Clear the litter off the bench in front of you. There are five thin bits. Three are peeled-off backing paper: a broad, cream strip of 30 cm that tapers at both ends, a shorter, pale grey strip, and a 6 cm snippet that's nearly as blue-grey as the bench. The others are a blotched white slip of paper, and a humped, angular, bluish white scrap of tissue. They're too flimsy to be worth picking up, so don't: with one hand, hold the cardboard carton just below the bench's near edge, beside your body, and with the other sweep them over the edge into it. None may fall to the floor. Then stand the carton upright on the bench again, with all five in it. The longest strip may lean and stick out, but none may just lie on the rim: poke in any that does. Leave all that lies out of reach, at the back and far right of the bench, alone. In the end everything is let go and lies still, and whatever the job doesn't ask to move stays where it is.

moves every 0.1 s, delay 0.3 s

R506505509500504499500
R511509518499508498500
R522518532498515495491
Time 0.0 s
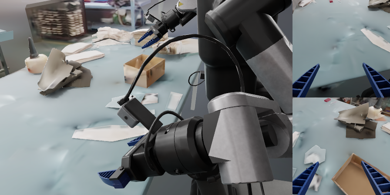C529 R493585557421559484478497598102e612533546 L484590347430557543552498586102e588566348

R529523544498520494491
R534527549498522493488
R535529550498523492492
R536529549498523492489
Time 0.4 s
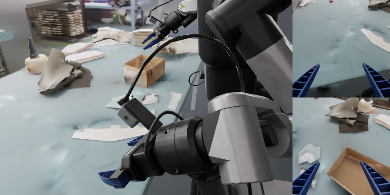C529 R500591569422563498498500600095e614531544 L484590347430557543552498586102e588566348

R535528549498523492492
R534528548498522493489
R532526546498521493492
R524520535498516495493
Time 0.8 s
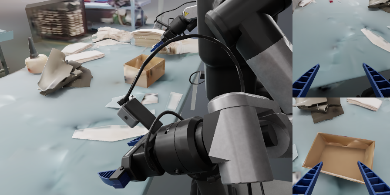C529 R515603590433571522532502595081e615529544 L484590347430557543552498586102e588566348

R515513524499510497500
R507507512500505498500
R502502504
hold
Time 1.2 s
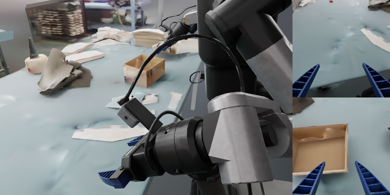C529 R525611605445576534554501584072e614530545 L484590347430557543552498586102e588566348

hold
hold
R497508503500500500492
R493515506500500500492
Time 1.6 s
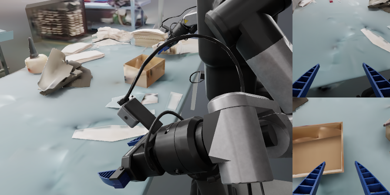C529 R526612606446577535555500584071e612532546 L484590347430557543552498586102e588566348

R489524509500500500483
R486529511500500500487
R485532511500500500481
R484532511500500501487
R487528509499501501486
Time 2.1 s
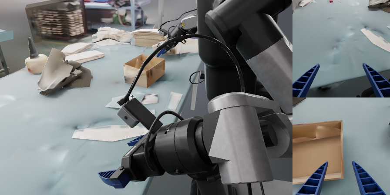C529 R522621609447577535555499584053e607537547 L484590347430557543552498586102e588566348

R490522508499501500491
R494511504500500500463
R497504501500501501467
R500501500500501500481
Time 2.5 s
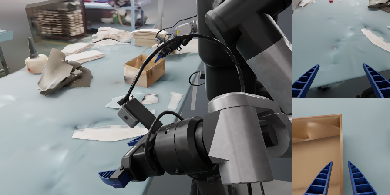C529 R517632613447577535555500584034e599544548 L484590347430557543552498586102e588566348

hold
hold
hold
R504490496
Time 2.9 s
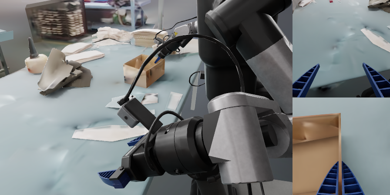C529 R516632614447577536556500583005e597545549 L484590347430557543552498586102e588566348

R508479492
R509471493
R508469494
R504481497
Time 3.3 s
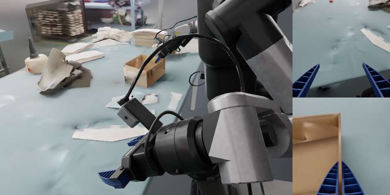C529 R518629612447577535555500583005e600543548 L484590347430557543552498586102e588566348

R501492500
R499497501
R498497501
R498497501
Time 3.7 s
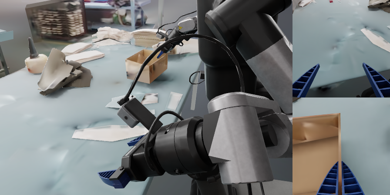C529 R521622610447577535555499584005e605538548 L484590347430557543552498586102e588566348

R498497501
R499498501
hold
hold
